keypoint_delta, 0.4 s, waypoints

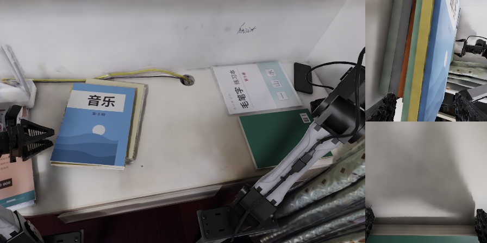R 559 731 466, 14 99 1, 19 -2 -98, 94. L -276 670 338, 86 35 37, 32 -94 14, 54. Camera 746, 10 85 52, 99 -12 0

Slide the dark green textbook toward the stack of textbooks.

R493505502488500499492502500 L500500500499500500498500501
